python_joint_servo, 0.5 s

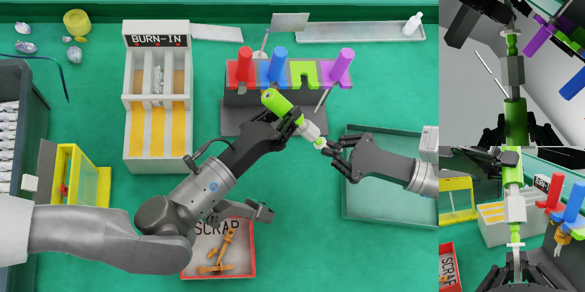R joints 10 67 -42 -89 53 -28 45, 396 -184 230, 39 91 -13, 92 -38 9, 7. L joints -68 35 112 -113 79 45 -17, 424 -100 314, 69 -73 1, 55 51 -66, 26. Camera 155 24 838, 38 -3 -93, -2 -100 2
right.servo_j([0.175, 1.168, -0.732, -1.559, 0.932, -0.482, 0.786])
right.gripper.move(0.007)
left.servo_j([-1.190, 0.603, 1.951, -1.968, 1.377, 0.786, -0.305])
left.gripper.move(0.026)

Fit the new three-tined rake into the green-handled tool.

right.servo_j([0.180, 1.169, -0.727, -1.575, 0.931, -0.478, 0.781])
right.gripper.move(0.000)
left.servo_j([-1.191, 0.605, 1.950, -1.972, 1.374, 0.778, -0.303])
left.gripper.move(0.000)
